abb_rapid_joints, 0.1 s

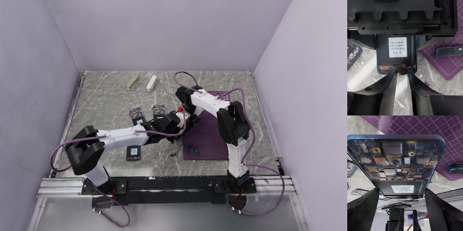R joints 32 118 90 -67 -10 76, 280 -54 62, -14 12 -98, -70 -72 1, 71. L joints -58 93 57 -11 -9 -8, 238 -27 96, 50 -50 -71, -71 -70 -1, 18. Camera -181 10 954, 52 -3 -85, -1 -100 3
T_ROB_R: MoveAbsJ [32.2,118.1,90.3,-66.6,-10.2,76.5], vmax, fine, tool0;
T_ROB_R: g_MoveTo 71.4;
T_ROB_L: MoveAbsJ [-57.9,93.1,57.4,-11.5,-8.6,-8.1], vmax, fine, tool0;
T_ROB_L: g_MoveTo 17.8;

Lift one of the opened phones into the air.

T_ROB_R: g_MoveTo 30.5;
T_ROB_L: MoveAbsJ [-57.7,94.8,55.3,-9.0,-8.4,-8.1], vmax, fine, tool0;
T_ROB_L: g_MoveTo 18.1;
